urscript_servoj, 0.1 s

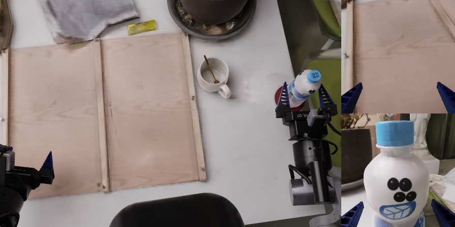R joints 14 -23 -4 -87 -15 -22 -79, 408 -424 117, 99 -12 0, -12 -99 0, 89. L joints 27 44 2 -122 43 28 96, 342 318 92, 78 -21 -58, -26 -96 -1, 103. Camera 136 -24 1116, 24 -4 -97, -15 -99 0
servoj([0.2485, -0.4077, -0.0642, -1.5227, -0.2691, -0.3761, -1.3789]) # right
rq_move(35) # right
servoj([0.4724, 0.7604, 0.0292, -2.1293, 0.7473, 0.4834, 1.6683]) # left
rq_move(0) # left

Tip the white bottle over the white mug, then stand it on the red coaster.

servoj([0.2485, -0.4087, -0.0632, -1.5227, -0.2688, -0.3760, -1.3789]) # right
rq_move(33) # right
